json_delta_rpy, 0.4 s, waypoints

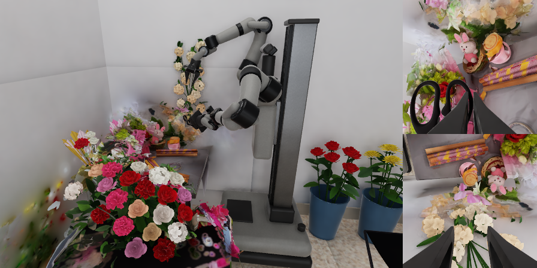R 394 -148 427, 29 0 -96, 96 0 29, 34. L 361 -10 231, 64 -67 -38, -58 -9 -81, 5. Camera 131 1233 631, 13 -93 -34, -99 -14 0

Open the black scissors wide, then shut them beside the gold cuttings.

{"right": {"position": {"x": 0.0, "y": -0.1, "z": 0.0}, "grip": 0.39}, "left": {"position": {"x": -23.2, "y": 20.3, "z": -91.0}, "rotation": {"roll": -1.9, "pitch": 27.2, "yaw": 1.1}, "grip": 0.00}}
